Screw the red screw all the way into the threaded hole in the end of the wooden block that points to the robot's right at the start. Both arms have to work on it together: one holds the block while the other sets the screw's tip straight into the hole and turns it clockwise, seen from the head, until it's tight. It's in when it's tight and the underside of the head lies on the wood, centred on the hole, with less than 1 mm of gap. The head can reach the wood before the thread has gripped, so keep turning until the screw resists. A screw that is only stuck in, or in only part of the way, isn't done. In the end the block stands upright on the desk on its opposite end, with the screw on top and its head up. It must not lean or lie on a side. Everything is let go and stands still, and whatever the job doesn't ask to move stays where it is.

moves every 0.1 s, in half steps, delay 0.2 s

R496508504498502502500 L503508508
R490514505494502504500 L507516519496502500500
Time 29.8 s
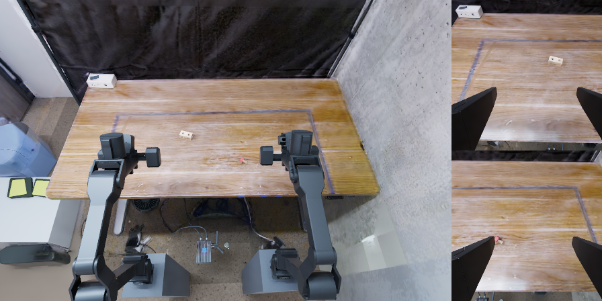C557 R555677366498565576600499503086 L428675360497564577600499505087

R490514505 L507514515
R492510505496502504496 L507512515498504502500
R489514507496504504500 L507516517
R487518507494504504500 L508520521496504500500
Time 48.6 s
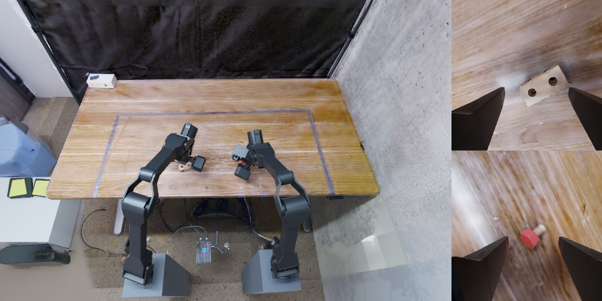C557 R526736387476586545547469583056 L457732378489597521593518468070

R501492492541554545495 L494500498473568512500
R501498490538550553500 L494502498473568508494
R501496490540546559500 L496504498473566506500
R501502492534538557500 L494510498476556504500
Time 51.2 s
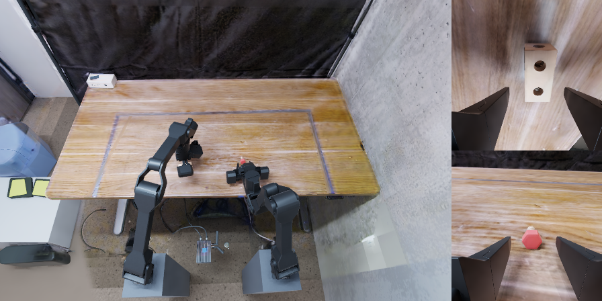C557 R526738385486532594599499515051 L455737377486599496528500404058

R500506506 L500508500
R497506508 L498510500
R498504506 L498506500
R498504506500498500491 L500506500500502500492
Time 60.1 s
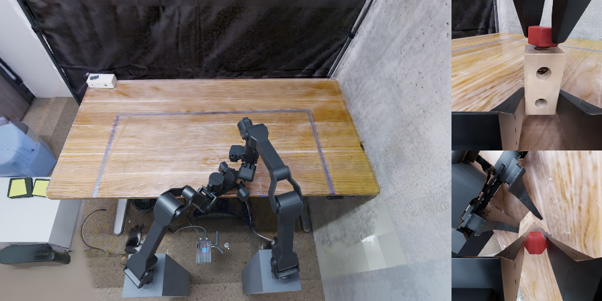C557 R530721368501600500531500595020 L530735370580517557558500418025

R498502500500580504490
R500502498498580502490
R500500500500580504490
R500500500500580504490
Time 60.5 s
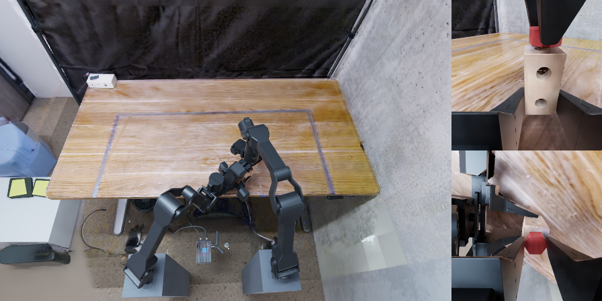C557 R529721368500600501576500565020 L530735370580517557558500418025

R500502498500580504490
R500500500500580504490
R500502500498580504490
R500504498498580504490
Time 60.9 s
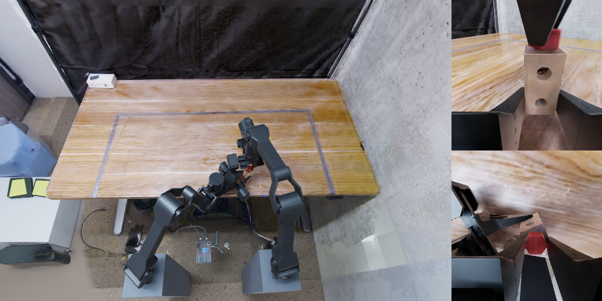C557 R529721368500600501599500515020 L530735370581517557558500418025

R500504500500580504490
R500504498500580502490
R500504498498580504490
R500506500498580504490
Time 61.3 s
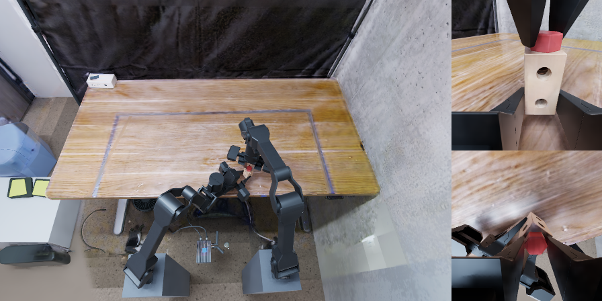C557 R529722369500600501592501460020 L530735370581517557557500418025

R500504500498580504490
R498502498500580504490
R500504498498580502490
R500504498498578504490
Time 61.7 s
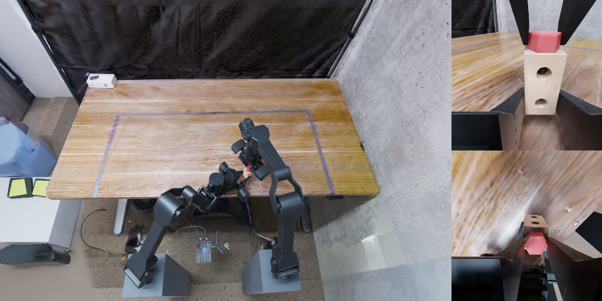C557 R529722369500600501550501414020 L530735369581518557557500418025

R500502498498580504490
R500500500500500500490
R500500500500500500490
hold
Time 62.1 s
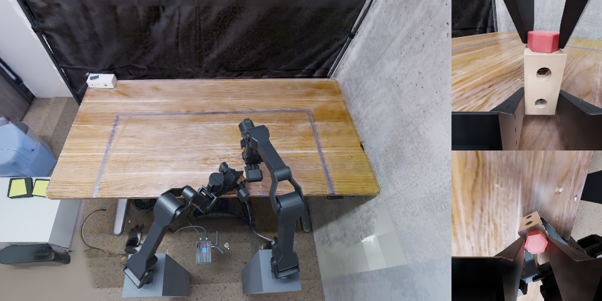C557 R529722369500600501511501401020 L530735369581518556557500418025

R500500500500516502490
hold
hold
R500504498
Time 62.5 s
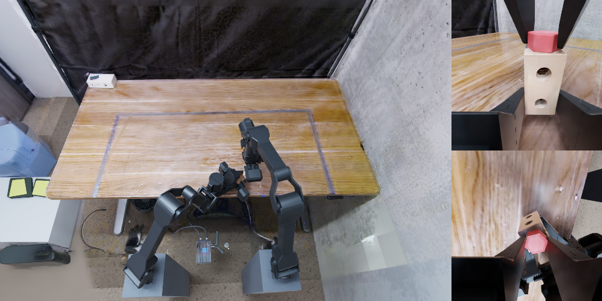C557 R529722369500600502511502401019 L530735370581517557558500418025

L500502500500500500530
R500504498 L500500500500502498529
L500498500500500498521
L500510498
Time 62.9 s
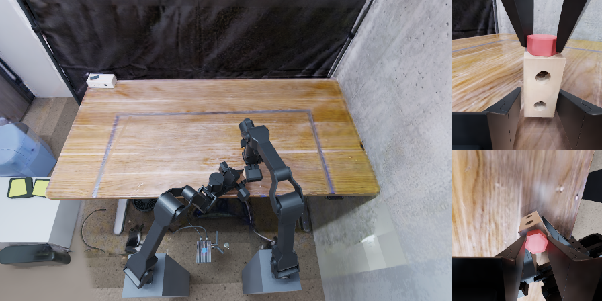C557 R529723369500600501512501401019 L530734370581516557558500418044

L500510498
L498504500
L494502498
L491502491
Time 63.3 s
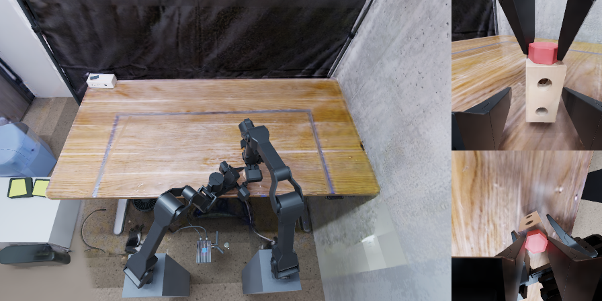C557 R529723369500600501512501401019 L531734370581515557557500418055

L483498489
R500500500 L481496488500500502500
R500504500 L481498488
L489498493
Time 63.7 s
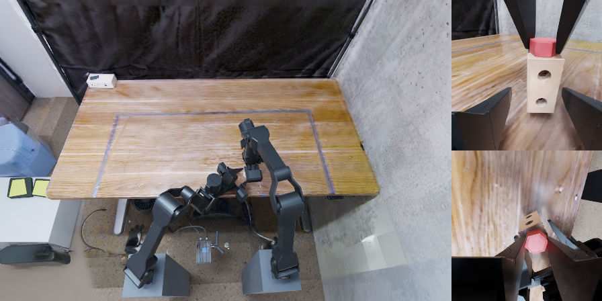C557 R529723369500600501511501401019 L528734368581516557558500418055

R500504500 L489500493498500504500
R500508500 L489498491498500506500
R500508500 L487498489496500506500
R500506500 L487498491
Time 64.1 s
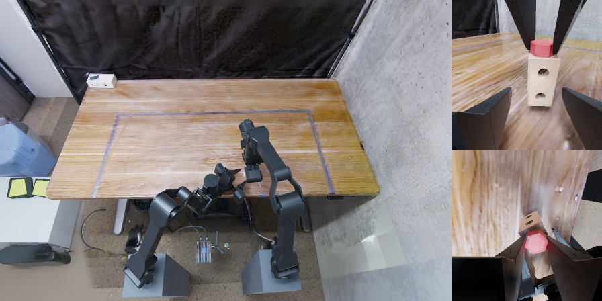C557 R529723369500600501511501401019 L525734366580518557558500418055

R500506500 L489498493498500504500
R498506500 L490498493
R500504500 L494498496498500504500
R500506500 L492500495
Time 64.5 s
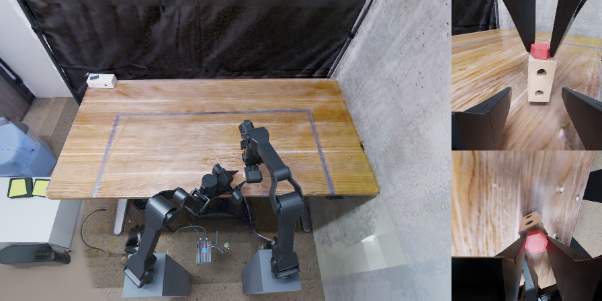C557 R529725369500600501511501401019 L523733365580521556558500418055

R500506500 L492498495496500504500
R500508500 L492498493496500506500
R498508500 L492498495496500506500
R500508500 L492498495498500506500
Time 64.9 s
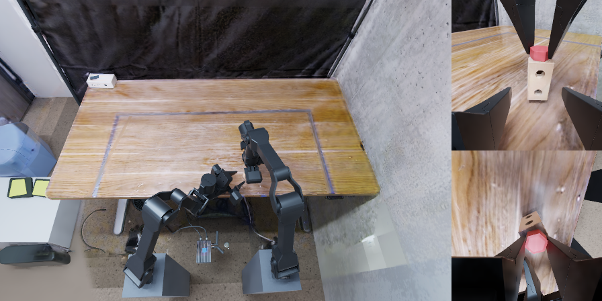C557 R529726369500600501511501401019 L522733364579525556558499418055

R500508500 L492496495498500506500
R500508500 L492498493
R500508500 L494496496498500504500
R500508500 L494498496496500506500
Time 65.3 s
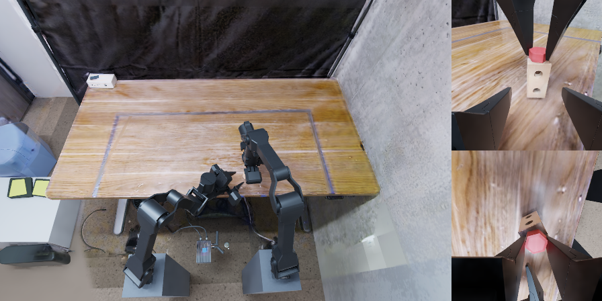C557 R529727369500600501511501401019 L520732363578529555558500418055

R500508498 L494498496496500506500
R500506500 L496498500
R500506500
R500508498
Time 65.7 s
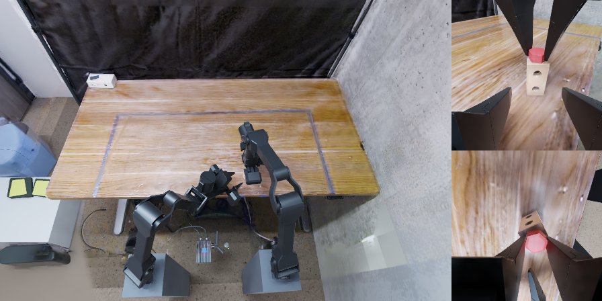C557 R529728369500600501512502401019 L519732362577533554558499418055

R500506498
R500506498
R500506500
R498506500
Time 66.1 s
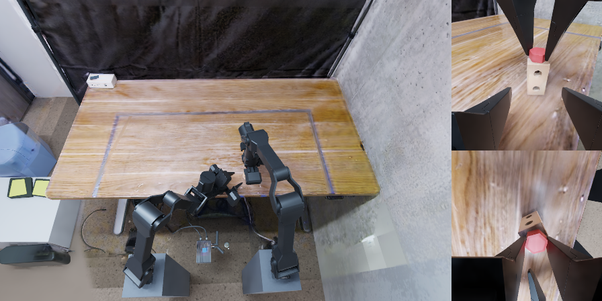C557 R529728369500600502512502401019 L519732362577533554558499418055

R498504500
R500504498
R502506498
R500506498
R498506500
R500506498
R500504498
R500506498498500498504
R500506498498500498528
R500506500498500500527
R500504500500500500518
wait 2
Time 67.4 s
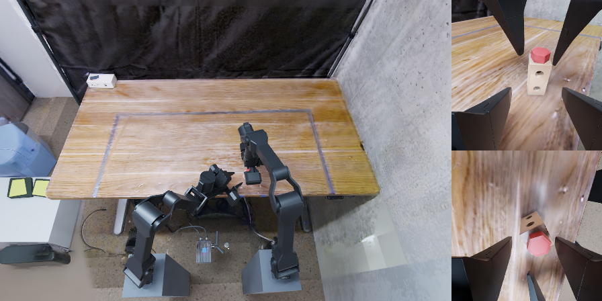C557 R529728369500600501512501401047 L519732362577533554558499418055

hold
hold
R500494502
R500490500
R500478498
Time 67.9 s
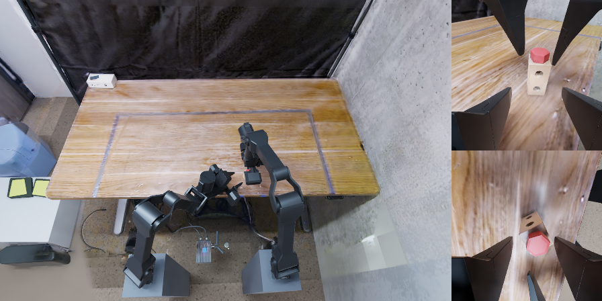C557 R529728369500600501512501401046 L519732362577533554558499418055

R504466498502500502500
R512452497508504503500
R518446495514506503500
R523448494516506503500
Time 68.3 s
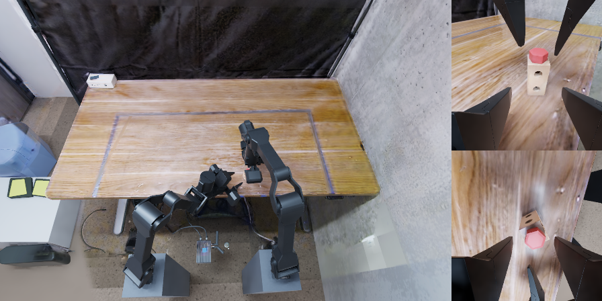C557 R530724369500600502511502401046 L519732362577533554558499418055

R525454492516506503500
R519466493512504503500
R514476495510504503500
R506488498
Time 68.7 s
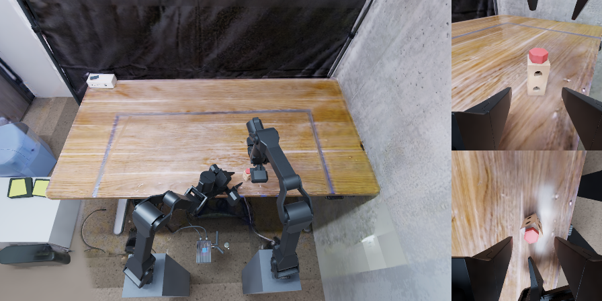C557 R534714367498599511507512401046 L519732362577533554558499418055

R502496500
hold
hold
hold
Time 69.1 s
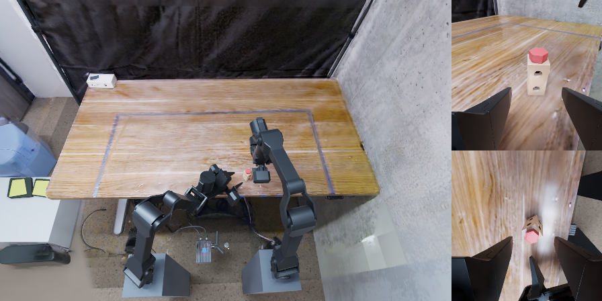C557 R535712367497599515505515401046 L519732362577533554558499418055

hold
hold
hold
hold
